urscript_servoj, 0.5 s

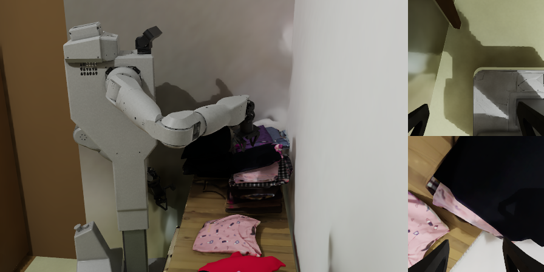R joints -71 -67 76 112 1 -16 75, 538 -245 332, 13 20 -97, 88 43 21, 54. L joints -41 4 0 -94 4 30 -1, 172 242 -208, 37 0 -93, 0 -100 0, 89. Torso joints -167. Base. Head -16 47. Camera 120 -1966 1026, 12 93 -34, 99 -13 0
servoj([-1.2399, -1.1681, 1.3271, 1.9505, 0.0189, -0.2851, 1.3101]) # right
rq_move(101) # right
servoj([-0.7217, 0.0706, -0.0070, -1.6340, 0.0732, 0.5299, -0.0135]) # left
rq_move(2) # left
set_torso([-0.167])
set_base([0.000, 0.000, 0.0000])
set_head([-0.2732, 0.8266])

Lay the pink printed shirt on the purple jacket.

servoj([-1.2185, -1.3175, 1.3271, 1.9931, -0.0150, -0.2068, 1.3134]) # right
rq_move(97) # right
set_base([0.000, 0.000, 0.0008])
set_head([-0.2732, 0.8292])
